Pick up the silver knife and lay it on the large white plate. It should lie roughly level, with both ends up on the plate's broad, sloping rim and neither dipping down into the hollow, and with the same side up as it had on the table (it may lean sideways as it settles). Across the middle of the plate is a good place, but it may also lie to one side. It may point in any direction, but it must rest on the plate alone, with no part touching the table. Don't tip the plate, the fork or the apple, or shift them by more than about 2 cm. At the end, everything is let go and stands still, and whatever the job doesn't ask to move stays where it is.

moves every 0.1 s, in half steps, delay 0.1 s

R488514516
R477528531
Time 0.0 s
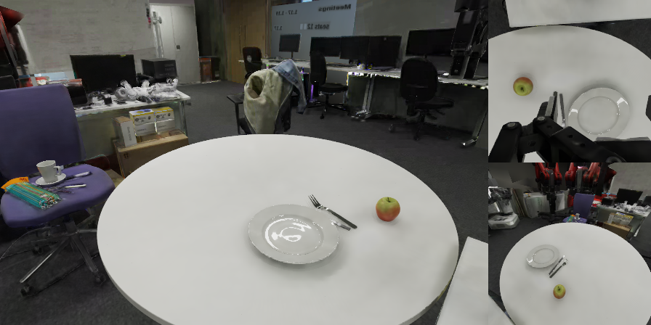C525 R600523383495599490427490432088e658467285

R461544549502498499500
R452556562
R446562570
R459548556
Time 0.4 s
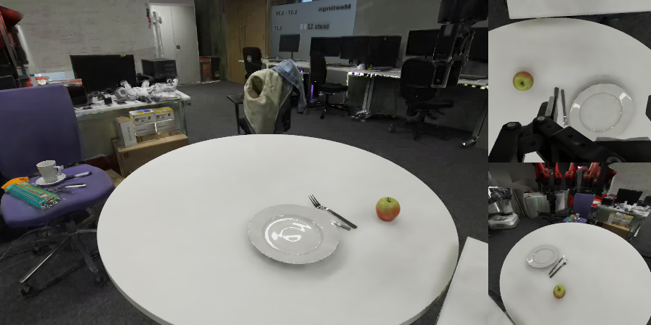C525 R595530390496600491428491431088e654463290

R459548556502500501500
R457548559
R451552565
R460542552502500501500
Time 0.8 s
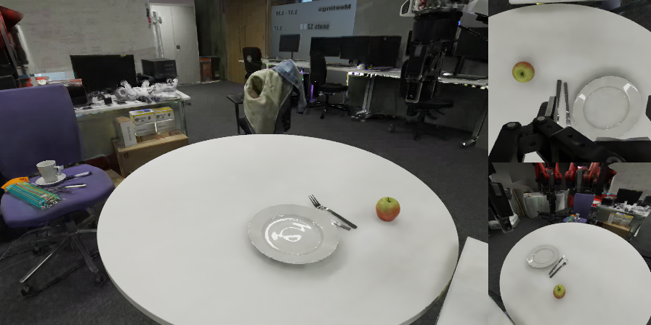C525 R590537397497600492428492431088e649459298

R458548552
R455550557
R451554565501498504500
R458542554
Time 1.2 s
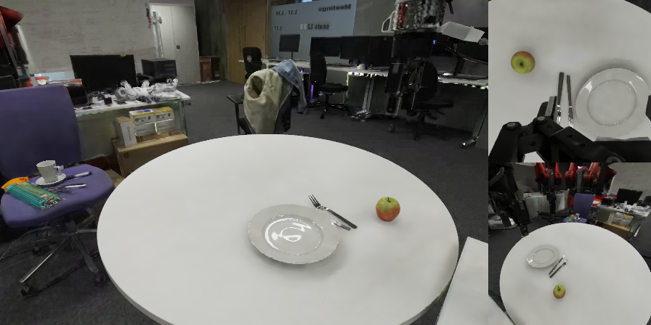C525 R584546404498600493428494431088e644456305

R459544556
R456548561502498501500
R451556566
R461544556
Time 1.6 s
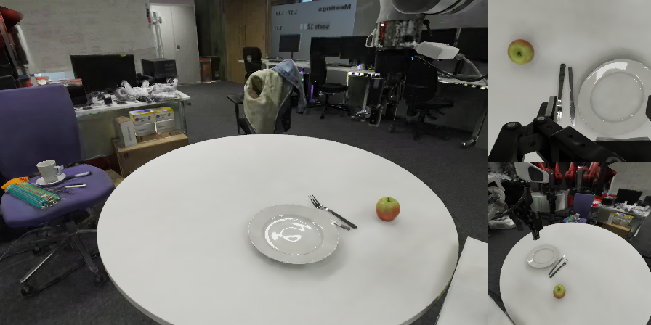C525 R580552409498600494428494430088e638454313

R459550556
R459554558501496504500
R455562564
R464550553
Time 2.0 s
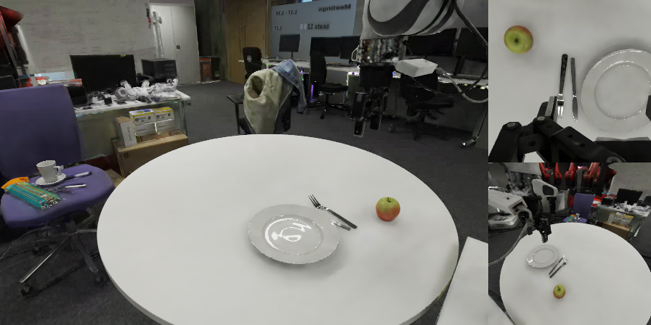C525 R574562416498600494429495430088e629453322

R465556555502498501500
R463560555
R459570558504498501500
R466556550
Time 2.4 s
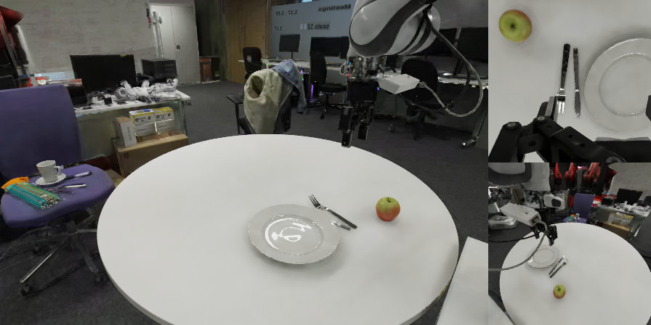C525 R571570421499600495429495430088e623454329

R467562548
R467568548503496503500
R467576550503496503500
R474562542
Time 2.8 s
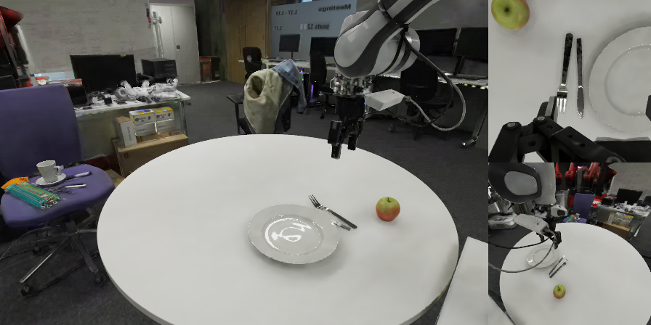C525 R567580425499600496429496429088e615456336

R475564540
R477560537504496501500
R476558533505496503500
R478554528505496503500
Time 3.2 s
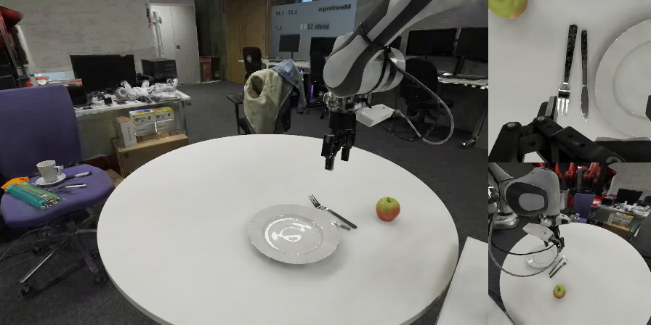C525 R565590429500600496430497429088e608459343

R481546523505496503500
R483536521
R484524517
R484518517
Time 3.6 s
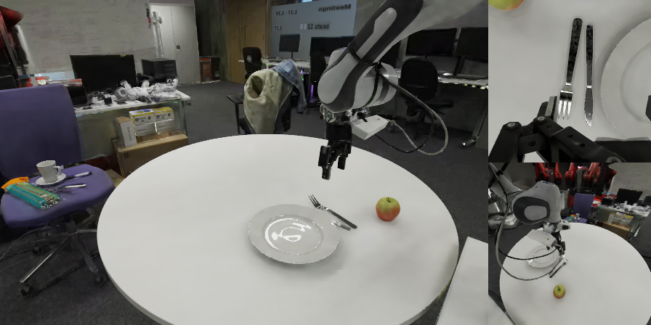C525 R564598431501600497431499428088e603462347

R485516514505496503500
R485516514505496503500
R487514514
R488512511
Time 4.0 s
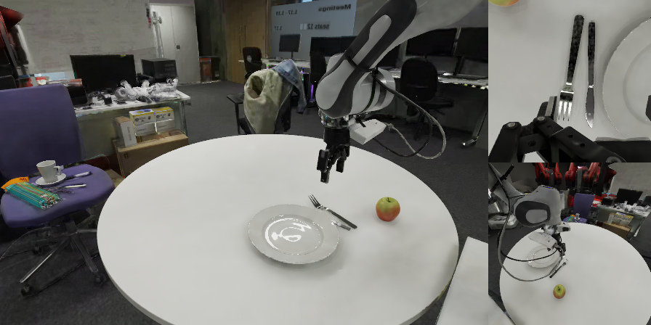C525 R564600431501600498431499428088e602463348

R488512511
R488510511
R488508509
R488504509
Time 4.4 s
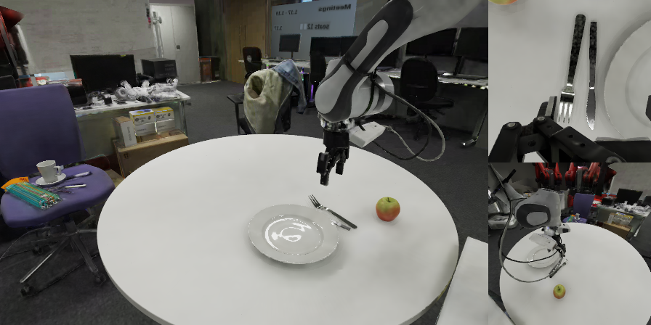C525 R564602431501600499431500427088e601464349

R488500509
R488498511
R488498511
R490498509
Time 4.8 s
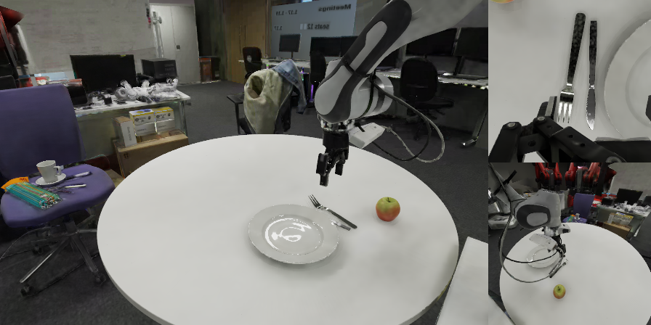C525 R563603432500600499432500427088e600464349

R494500508
R497502505
hold
hold
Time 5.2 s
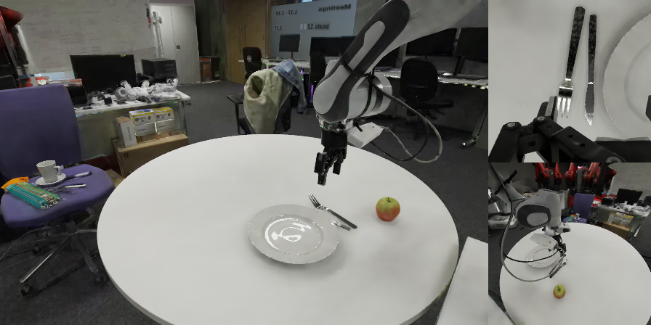C525 R562602433499600500432499427088e600464350

hold
hold
hold
hold
R506510490502500499460
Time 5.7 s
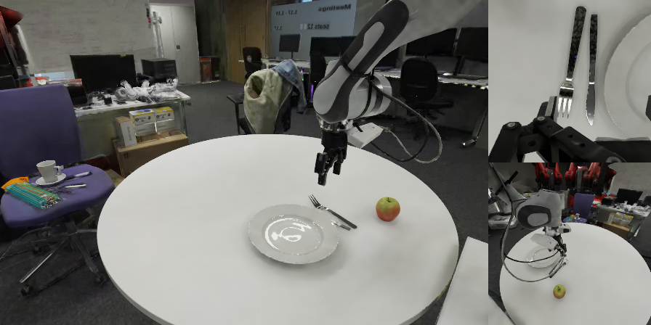C525 R562603433499600500432499427088e600464350

R512524482502500499460
R518538475500498500460
R522550467500498500460
R523554469500498500460
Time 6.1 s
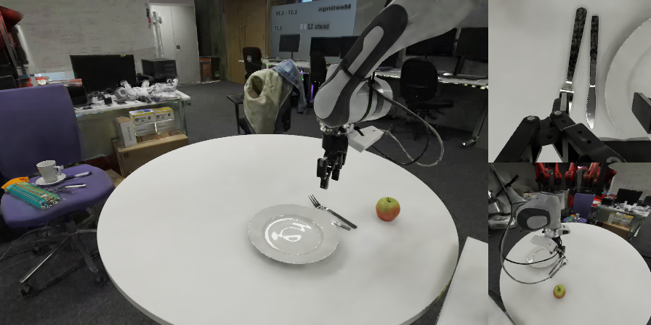C525 R563606432499600500432500427062e599465351

R522556472500498500461
R516558475500500500470
R513558480500500500480
R510556483500500500489
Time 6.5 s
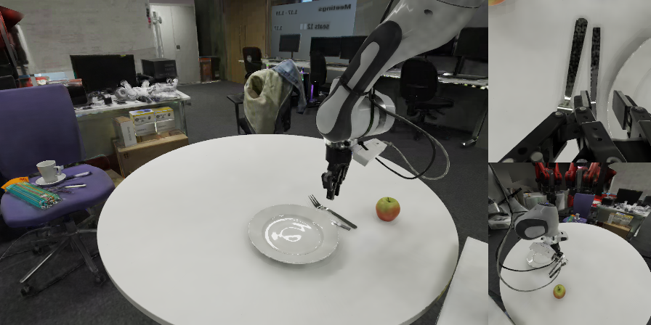C525 R565614429499600500433500426025e597467353

R509552487
R508548490
R506544492
R503540495
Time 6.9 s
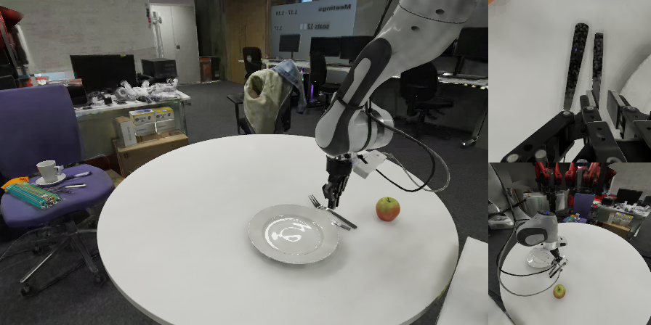C525 R566622427499600500432500426018e594471357

R501534498
R500526500
R498520499
R496518499
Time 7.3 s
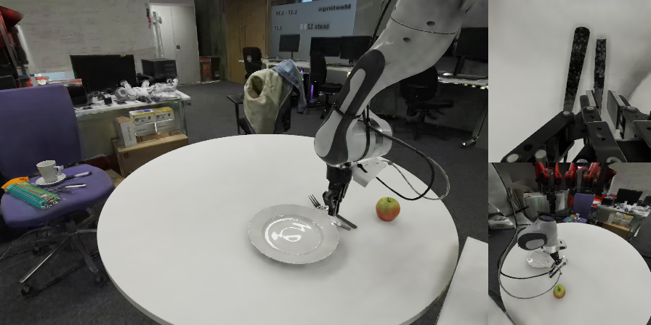C525 R567627427500600500432500426018e593473360

R495516497
R495516497
R495516497
R498514499
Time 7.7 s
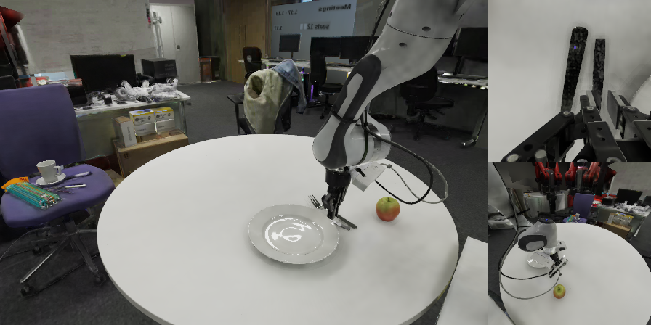C525 R566629426500600500432500426018e592475361

R498512501
R500506500
R501502502
hold
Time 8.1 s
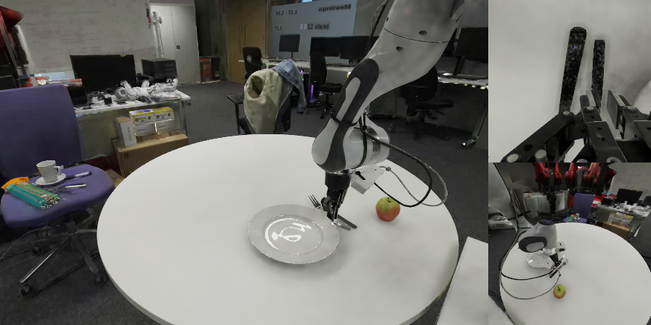C525 R566631426500600500432500426018e591476362

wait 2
R500504500
R501508502
R501512502
R501512502
R501512502
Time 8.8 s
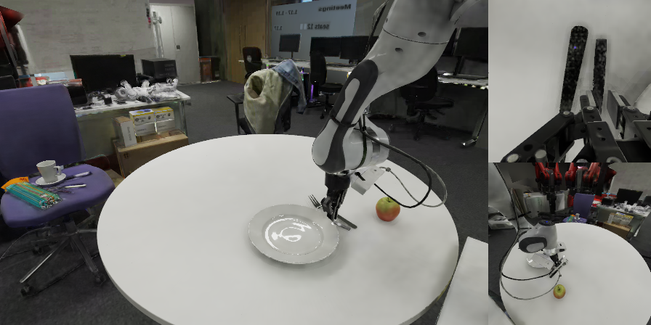C525 R566632426499600500433500426018e591476363

R500510500
R500508500
R500506500
R500504500
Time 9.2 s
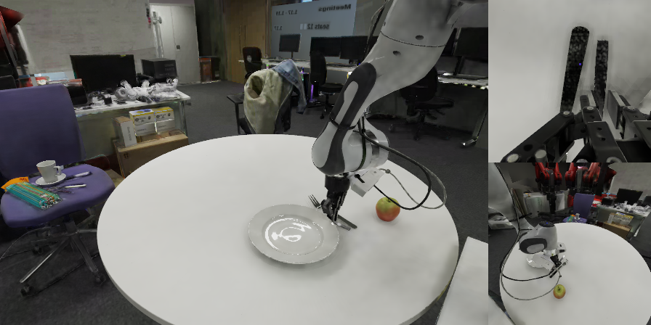C525 R566633426499600500433500426018e591477363

R501504502
hold
R501504502
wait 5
R499504498
R499504498500500500482
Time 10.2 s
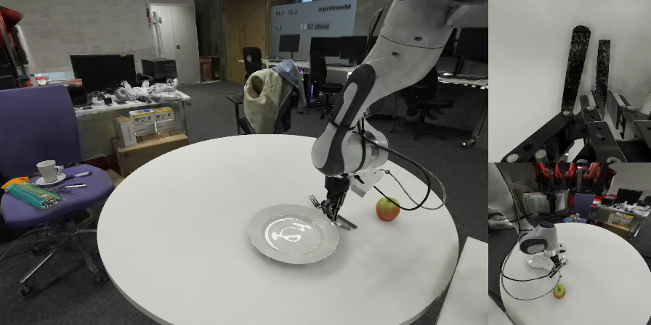C525 R566634426499600500433500426018e590478364

R499504498500500500482
R499504498499500498485
R499504498499500498489
R499504498499500498489
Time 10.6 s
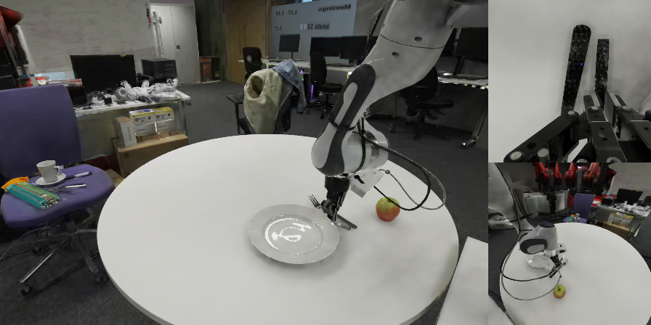C525 R566634426499600500433500426011e590477363

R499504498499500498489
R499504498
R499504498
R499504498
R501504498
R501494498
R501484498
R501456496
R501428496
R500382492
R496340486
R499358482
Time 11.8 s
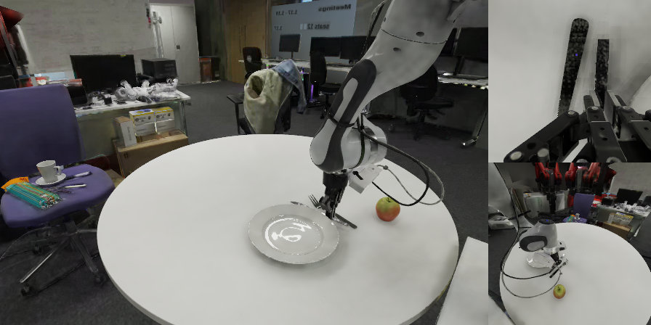C525 R564629427500600501434501425011e591475360

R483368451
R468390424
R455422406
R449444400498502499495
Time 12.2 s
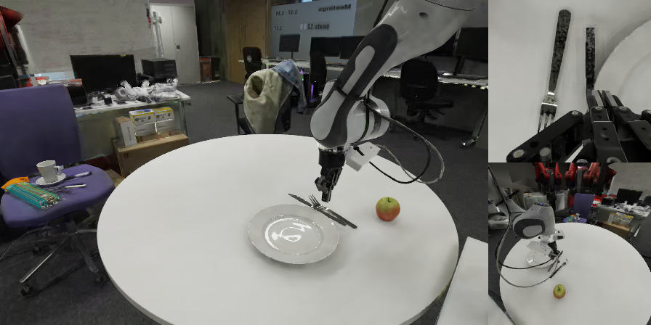C525 R558613425499600501434500425003e595467351

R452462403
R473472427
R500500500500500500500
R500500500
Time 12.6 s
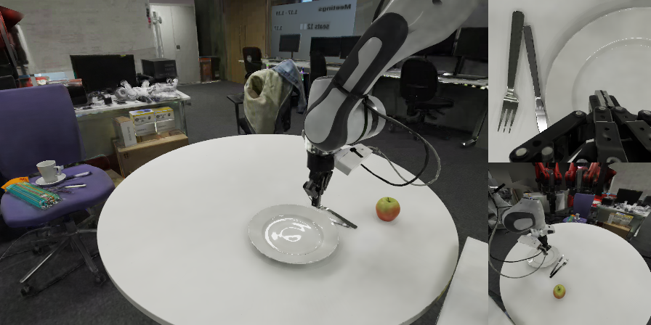C525 R548611413499600501434500425000e595464346

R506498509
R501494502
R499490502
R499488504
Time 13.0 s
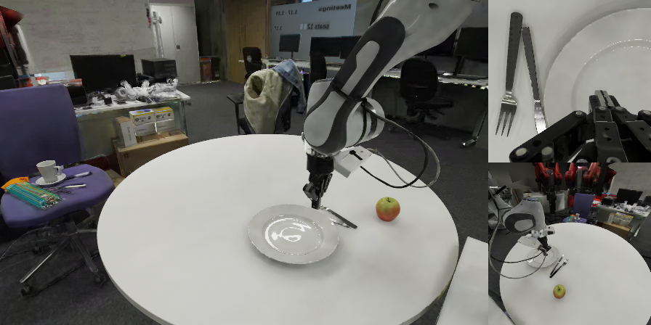C525 R549612413500600500434500425000e594465346

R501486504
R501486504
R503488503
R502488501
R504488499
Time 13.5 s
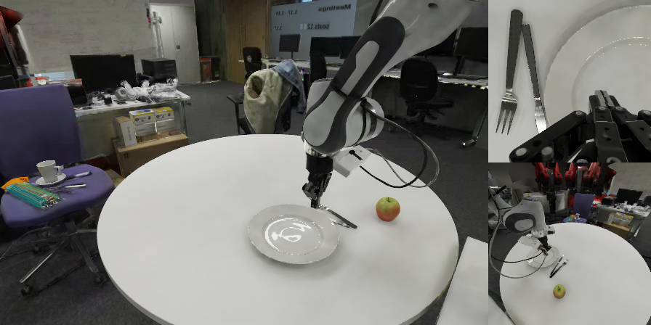C525 R548612414500600501434500425000e594465346

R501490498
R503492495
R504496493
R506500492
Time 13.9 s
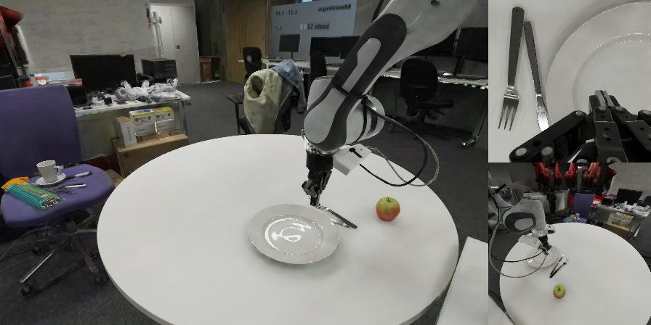C525 R548610415498600501434500425000e595464346

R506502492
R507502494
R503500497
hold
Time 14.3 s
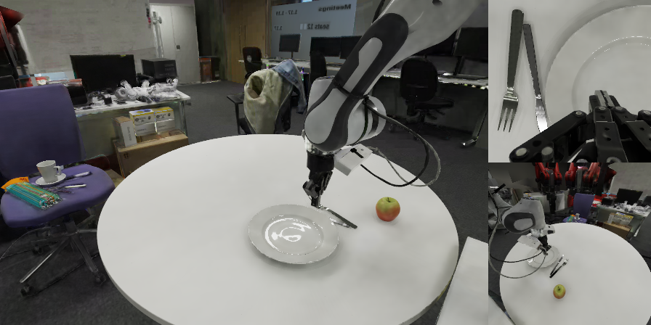C525 R549611414499600501434500425000e595464346

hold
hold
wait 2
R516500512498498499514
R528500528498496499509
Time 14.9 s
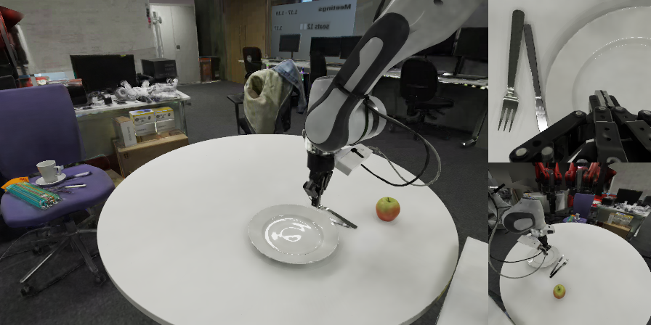C525 R549610414499600501434500425002e596464346

R548500548498492499515
R560498563498490499506
R548498556498492499506
R547502560498492499500
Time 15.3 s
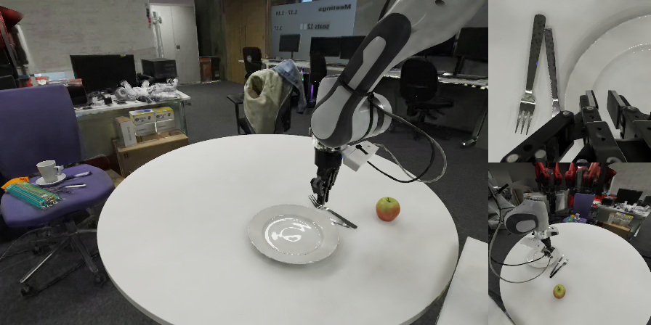C525 R556610419499600501435500424018e598464348

R548508564498490499500
R534510553498492499500
R532528550498492499500
R524542543497490497500
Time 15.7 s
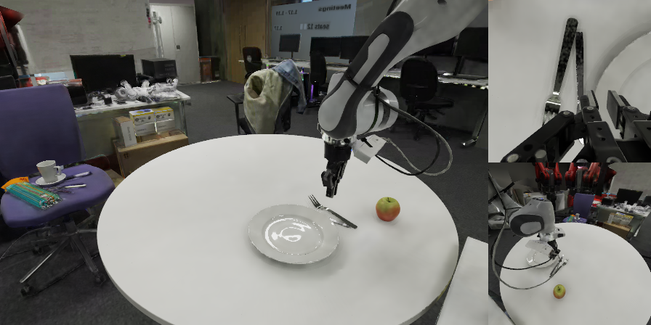C525 R564609426499600501438500422018e600464350

R511560534498492499500
R501570527498494499500
R491572521
R485572521
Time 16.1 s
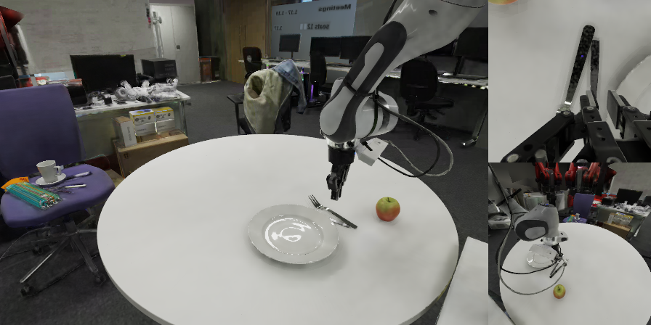C525 R568615428501600499440500420018e598467355

R482566519
R482562519
R484556519
R484552519
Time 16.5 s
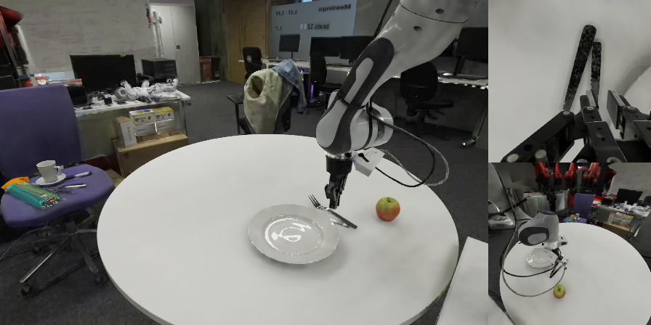C525 R567622428502600498440500420018e595471358

R487542520
R486538518
R486536518
R484534517
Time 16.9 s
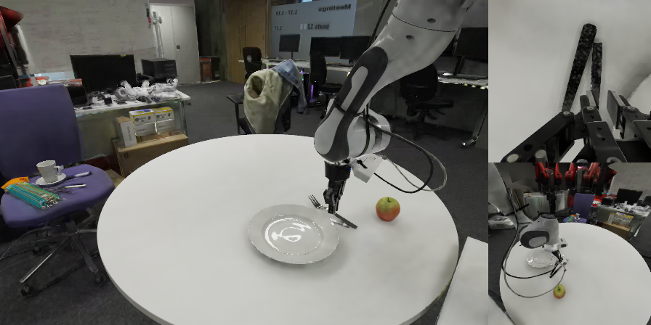C525 R567626427502600498440500420018e594473360

R486534516
R486534516
R488532516
R488530518
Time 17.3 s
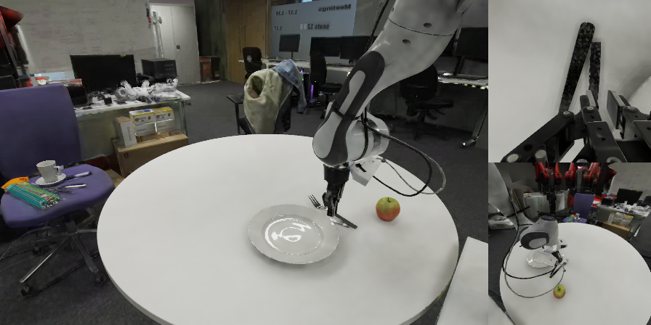C525 R566628427502600498441500420018e593474361

R490528519
R490524519
R490522519
R490520519
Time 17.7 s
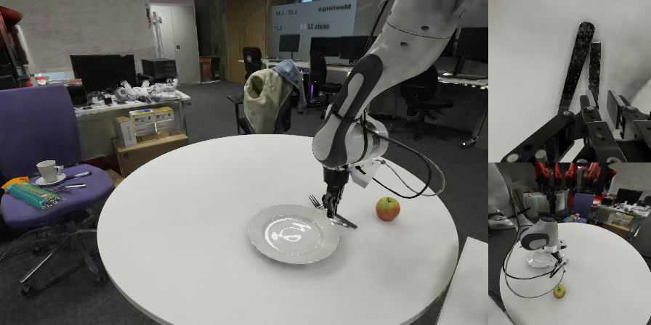C525 R566629427502600498440500420018e592475362

R489520520
R489520520
R492518517
R495514512
